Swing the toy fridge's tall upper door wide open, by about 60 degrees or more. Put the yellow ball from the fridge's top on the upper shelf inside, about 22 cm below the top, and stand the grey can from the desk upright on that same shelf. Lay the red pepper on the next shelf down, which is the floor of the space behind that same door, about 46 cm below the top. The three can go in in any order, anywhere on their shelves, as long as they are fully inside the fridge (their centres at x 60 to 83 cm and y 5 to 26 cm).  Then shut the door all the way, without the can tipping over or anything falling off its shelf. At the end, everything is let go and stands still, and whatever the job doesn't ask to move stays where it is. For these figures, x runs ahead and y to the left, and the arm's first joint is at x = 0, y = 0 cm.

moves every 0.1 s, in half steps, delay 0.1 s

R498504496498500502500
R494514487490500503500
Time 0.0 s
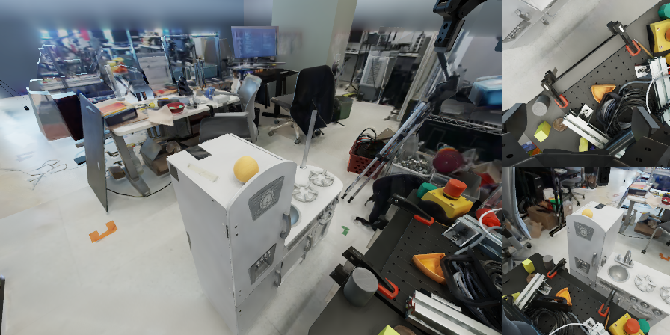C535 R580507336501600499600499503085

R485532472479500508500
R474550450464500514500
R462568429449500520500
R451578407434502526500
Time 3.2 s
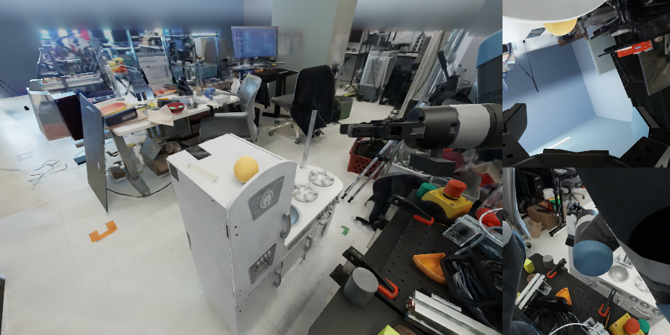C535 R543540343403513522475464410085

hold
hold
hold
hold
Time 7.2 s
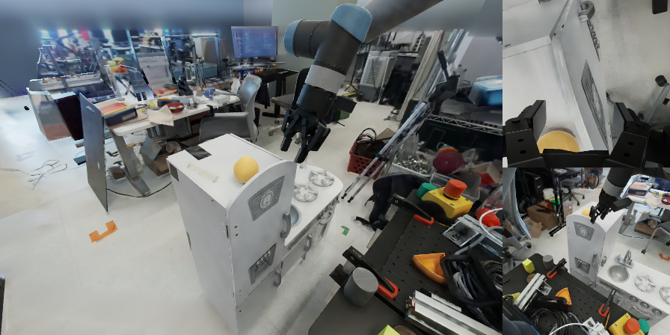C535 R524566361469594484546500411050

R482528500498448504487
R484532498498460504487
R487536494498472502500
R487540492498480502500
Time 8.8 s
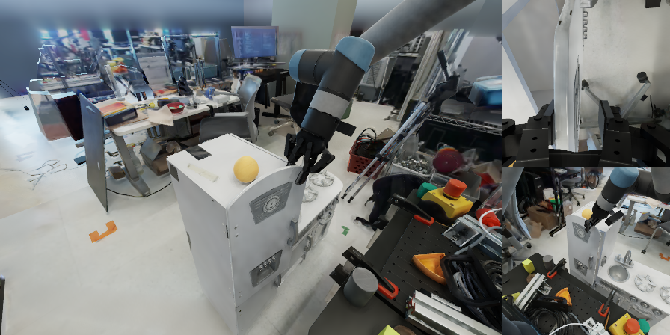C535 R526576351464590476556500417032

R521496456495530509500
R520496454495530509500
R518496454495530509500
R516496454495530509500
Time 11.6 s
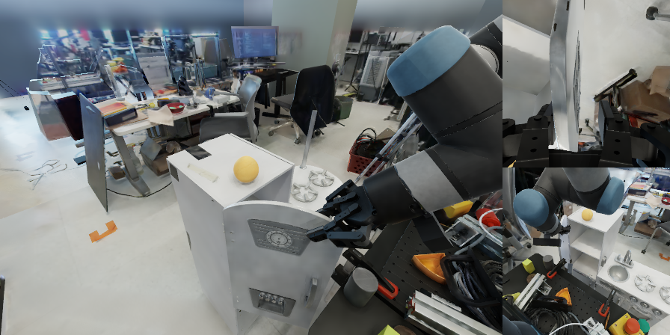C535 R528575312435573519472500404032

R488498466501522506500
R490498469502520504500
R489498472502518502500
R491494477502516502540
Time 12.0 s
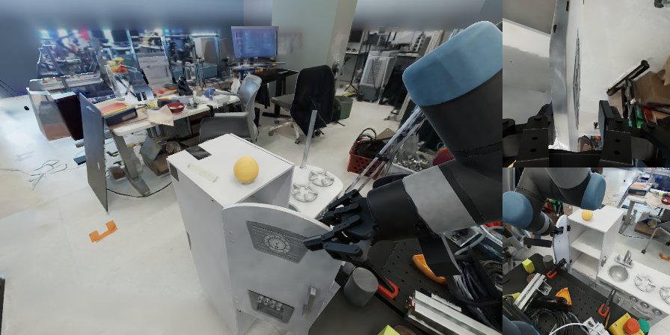C535 R526575308435571526463500407032

R492488481502514504540
R495476489501508506540
R498464496503504508540
R502458502505500509539
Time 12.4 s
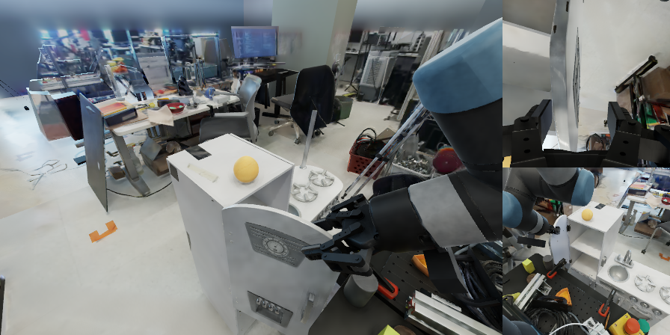C535 R525574305435570530458500409054

R505454507505496511524
R507452509505496511513
R509452511505494511513
R510454513505494511500
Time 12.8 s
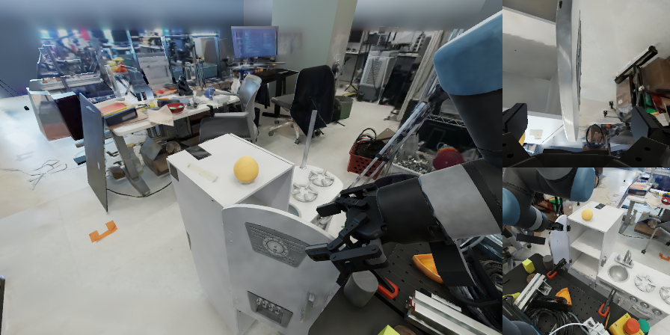C535 R525569306432567531459500409085

R512454516505494511500
R512456518505494511500
R510468513503496506500
R509478509
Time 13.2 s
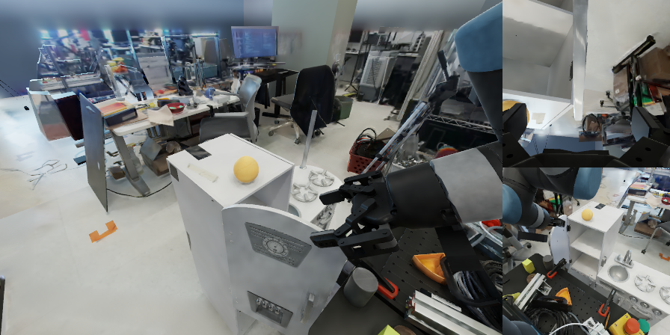C535 R526563308428563530461500408085

R507488505
R506494501
R504498498
R504500498
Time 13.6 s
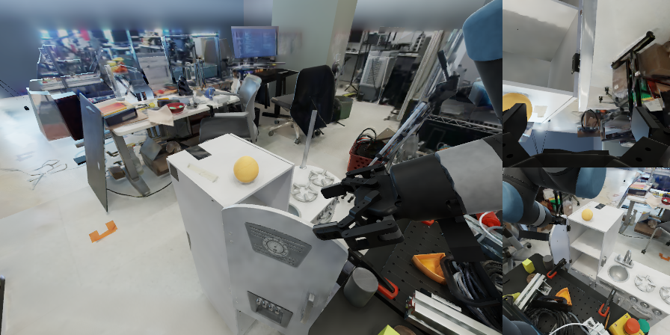C535 R526561309427562530462500408085

hold
hold
hold
hold
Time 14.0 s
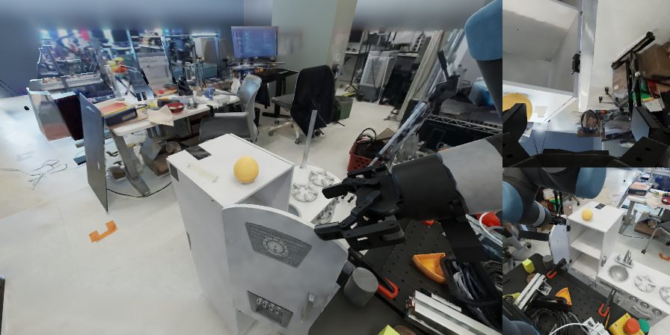C535 R527561309427562530462500408085

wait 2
R479498524502500504500
R435494587505500513500
R382496671509500523500
R349502748512500532500
R373504718511500528500
R381514733513500528500
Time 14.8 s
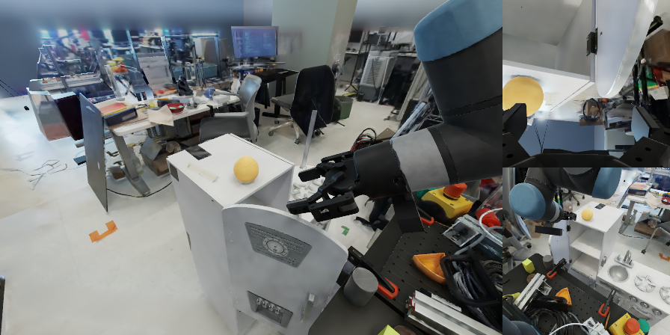C535 R516561325423555532462499408085

R412518695511500524500
R438514644510500517500
R462510594507500511500
R479506554503500506500
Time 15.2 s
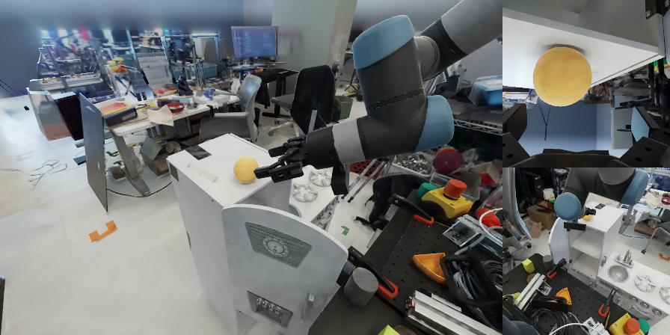C535 R504562348418546534462500408085

R488504529
R494502515
R495500507
R497500506
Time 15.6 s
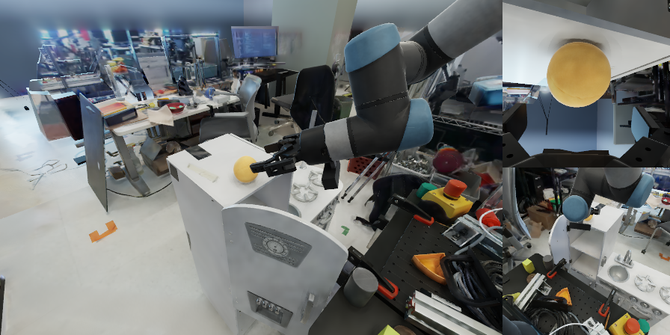C535 R502563353417544534462500408085

hold
hold
hold
hold
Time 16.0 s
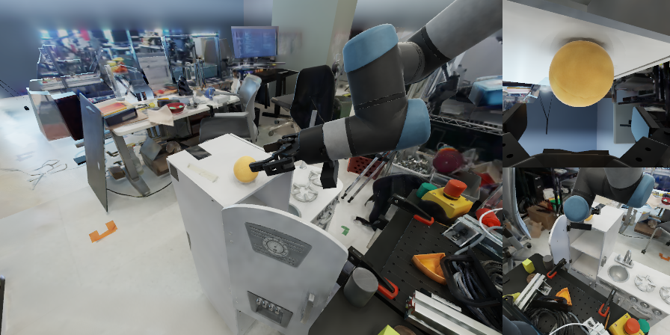C535 R502563354417544534462500408085

hold
R492508501
R485516504
R481522506
R475526509
R472530511
R472530511
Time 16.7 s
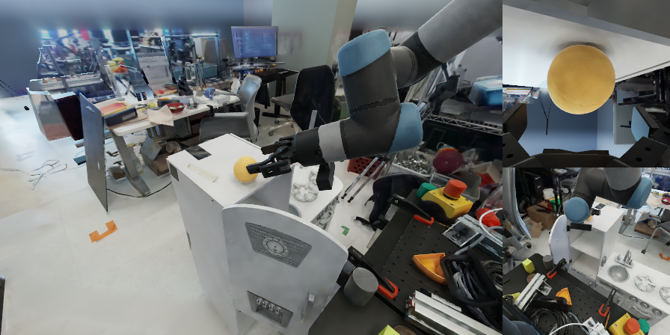C535 R500565354417544534462500408085

R471532511
R471532511
R471530511
R471530511
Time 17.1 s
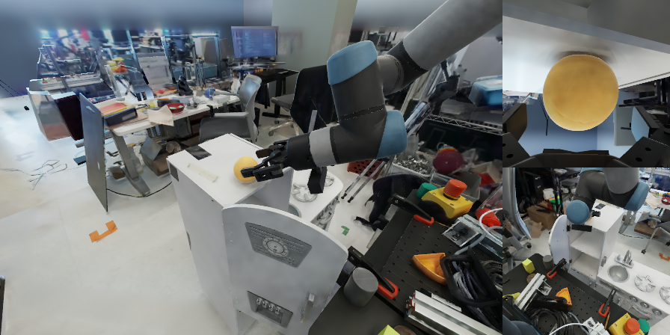C535 R497569356417544534462500408085

R473530509
R475528509
R477524507
R483518506500500500460
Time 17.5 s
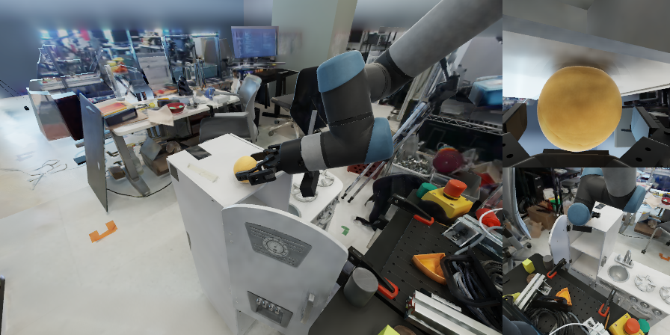C535 R494572357417544534462500408085

R490512503500500500460
R494506501500500500460
R496504500
R498502500500500500460
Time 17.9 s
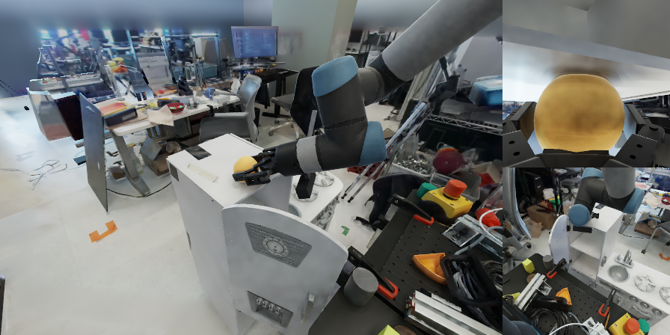C535 R492574358417544534462499408063

R498502498500500500460
R502488498500500500460
R504476497500500500460
R506468497500500500460
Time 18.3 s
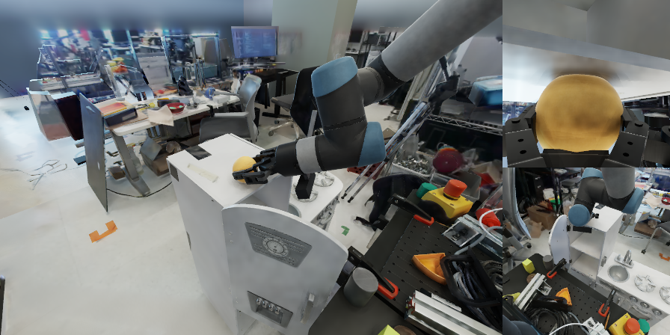C535 R492574358417544534462499408053

R508460497
R513456495
R515456496
R513464495
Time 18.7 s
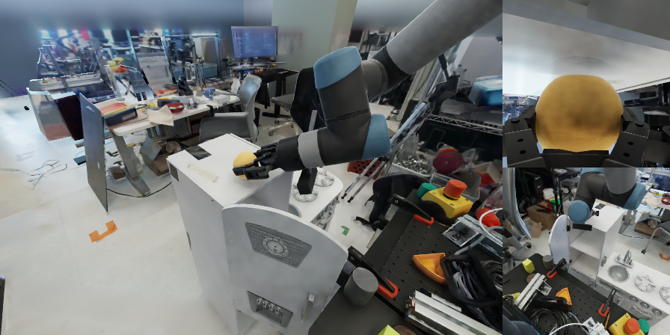C535 R492571357417544534462499408053

R510476497
R508484497
R506492497
R504494498
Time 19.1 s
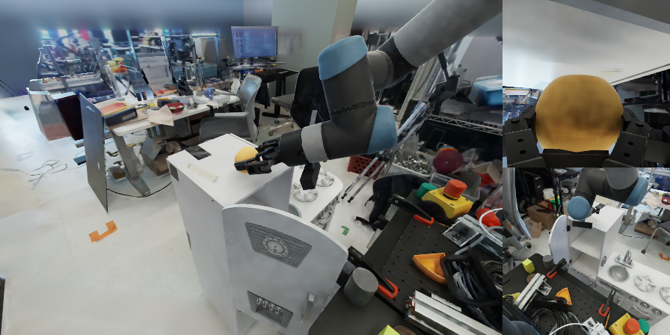C535 R493567357417544534462499408053

R504496498
R504498498
hold
hold
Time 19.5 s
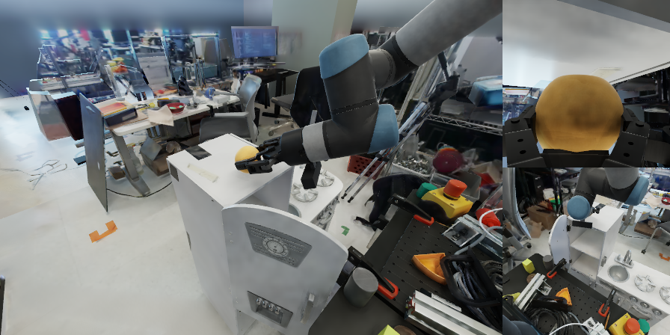C535 R494566357417544534462499408053

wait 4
R521506492500500496490
R583522466497498488490
R659540423493494477490
R726554368486492470490
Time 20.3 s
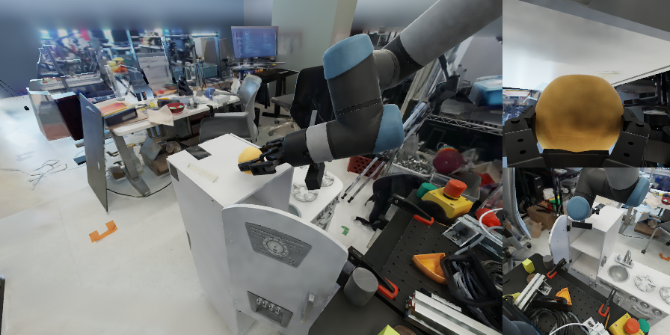C535 R498567356418545534462500408053

R694544381487492474490
R704542344483492476490
R684534331482492480490
R652526343484492484490
